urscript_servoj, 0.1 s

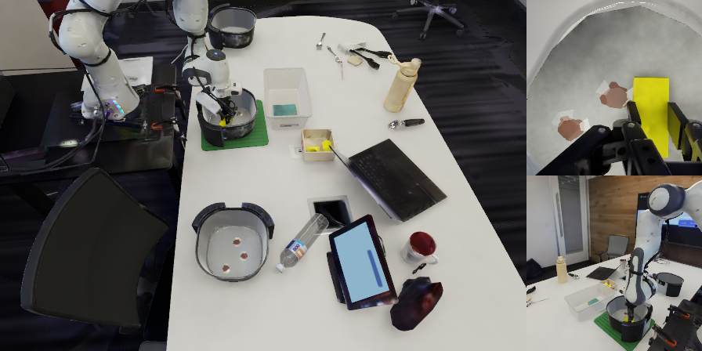R joints 1 44 1 -142 8 187 -45, 405 3 38, 0 -1 -100, -62 79 0, 28. Camera 443 -1034 1120, 7 55 -83, 99 -13 0
servoj([0.0121, 0.7752, 0.0171, -2.4856, 0.1366, 3.2599, -0.7912])
rq_move(173)

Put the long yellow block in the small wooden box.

servoj([0.0164, 0.7315, 0.0139, -2.5101, 0.1383, 3.2393, -0.7907])
rq_move(255)
